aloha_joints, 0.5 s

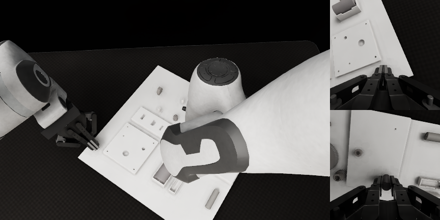R joints 20 18 0 -140 0 158 90, 458 -88 49, 0 0 -100, -91 42 0, 15. L joints 11 30 -8 -123 -30 128 130, 481 194 30, -28 -47 -84, -58 78 -24, 1. Camera 156 5 771, 50 -1 -87, -2 -100 0
[0.198, 0.517, -0.134, -2.139, -0.521, 2.237, 2.261, 0.01, 0.344, 0.312, 0.000, -2.438, -0.004, 2.750, 1.563, 0.18]

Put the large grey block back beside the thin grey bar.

[0.198, 0.546, -0.137, -2.127, -0.524, 2.256, 2.275, 0.00, 0.345, 0.291, 0.000, -2.442, -0.004, 2.733, 1.564, 0.42]
